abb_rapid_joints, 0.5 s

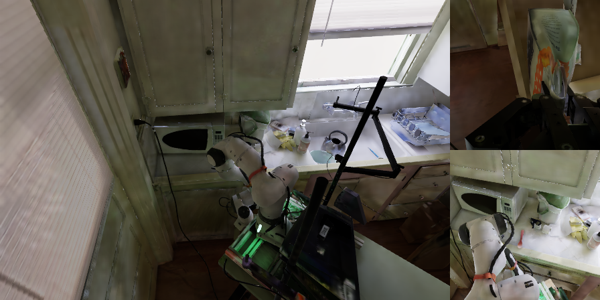R joints -6 77 -4 -128 -151 143 22, 170 -111 -313, 8 -36 -93, -81 -57 15, 16. Camera -270 655 1197, 48 -55 -69, -76 -65 0
MoveAbsJ [-5.8,76.8,-4.2,-128.0,-151.4,143.5,22.1], vmax, fine, tool0;
g_MoveTo 16.2;

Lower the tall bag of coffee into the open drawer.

MoveAbsJ [-6.1,96.0,-9.3,-107.3,-156.4,131.0,15.8], vmax, fine, tool0;
g_MoveTo 0.4;
